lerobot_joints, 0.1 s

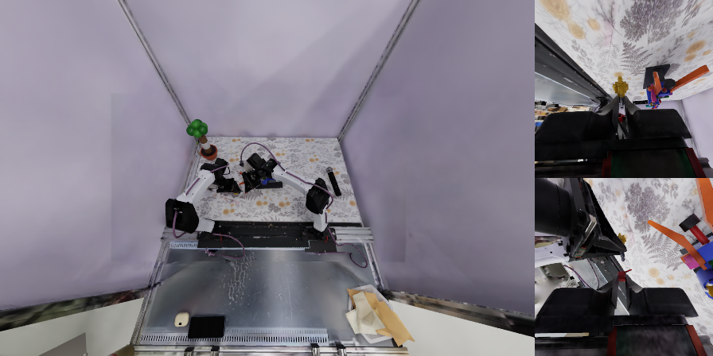R joints 53 112 101 -47 -27 20, 208 113 173, -6 66 -75, 63 -56 -54, 15. L joints -13 80 62 -70 17 -97, 216 173 134, -2 -30 -95, 99 -11 1, 9. Camera -175 -4 972, 50 0 -87, 1 -100 0
{"right_j1.pos": 52.6, "right_j2.pos": 111.7, "right_j3.pos": 101.0, "right_j4.pos": -47.2, "right_j5.pos": -26.9, "right_j6.pos": 20.3, "right_grip.pos": 17, "left_j1.pos": -13.2, "left_j2.pos": 79.7, "left_j3.pos": 62.2, "left_j4.pos": -70.0, "left_j5.pos": 17.2, "left_j6.pos": -97.5, "left_grip.pos": 10}

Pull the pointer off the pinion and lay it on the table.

{"right_j1.pos": 52.1, "right_j2.pos": 110.3, "right_j3.pos": 101.1, "right_j4.pos": -47.2, "right_j5.pos": -27.6, "right_j6.pos": 20.3, "right_grip.pos": 0, "left_j1.pos": -12.4, "left_j2.pos": 80.9, "left_j3.pos": 60.8, "left_j4.pos": -70.0, "left_j5.pos": 16.1, "left_j6.pos": -97.2, "left_grip.pos": 0}
